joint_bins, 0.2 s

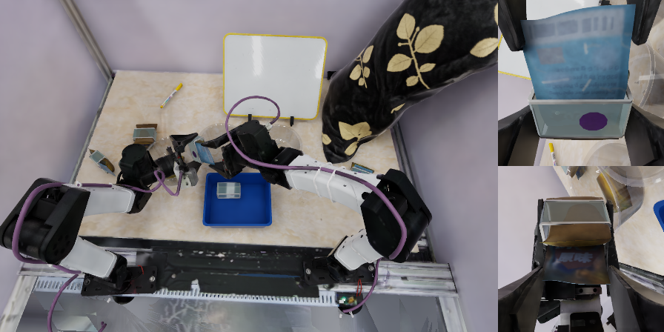R joints 44 86 55 -1 -3 101, 294 40 191, 56 63 -54, -53 -22 -82, 63. L joints -20 90 25 57 42 62, 342 83 149, 46 -88 -10, -52 -18 -83, 74. Camera -123 -47 864, 49 -2 -87, -5 -100 0

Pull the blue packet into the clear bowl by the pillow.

128 119 125 122 128 128 176 128 128 128 128 127 128 98
